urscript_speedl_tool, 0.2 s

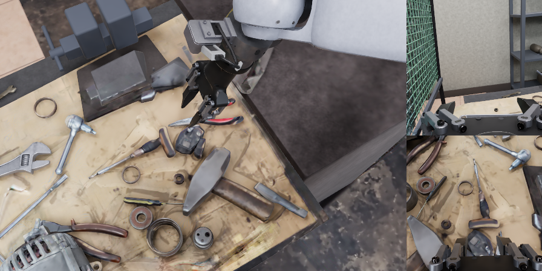R -28 714 347, -41 91 -13, -34 -2 94, 42. L -424 596 -12, -36 24 90, 93 2 37, 90. Camera 846, 0 92 39, 100 0 0

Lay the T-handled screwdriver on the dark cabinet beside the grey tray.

speedl(in_tool([0.117, 0.041, 0.159, 0.25, -0.35, -0.48]), a=5) # right
rq_move(136) # right
speedl(in_tool([0.000, 0.000, 0.000, 0.00, 0.00, 0.00]), a=5) # left
rq_move(0) # left
